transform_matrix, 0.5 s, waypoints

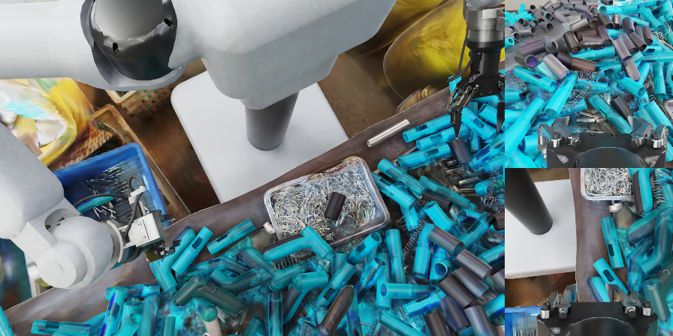R 192 -331 121, 3 30 -95, 100 -10 0, 43. L 298 315 154, 79 -25 -56, -28 -96 3, 88. Camera 274 -195 973, -15 7 -99, 45 89 0
right matrix: 0.093 0.995 0.027 0.192 0.948 -0.097 0.302 -0.331 0.304 -0.003 -0.953 0.121; gripper: 0.043
left matrix: 0.550 -0.276 0.788 0.298 -0.131 -0.961 -0.246 0.315 0.825 0.032 -0.564 0.154; gripper: 0.088

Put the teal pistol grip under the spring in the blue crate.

right matrix: 0.080 0.996 0.032 0.321 0.915 -0.086 0.395 -0.166 0.396 -0.002 -0.918 0.122; gripper: 0.047
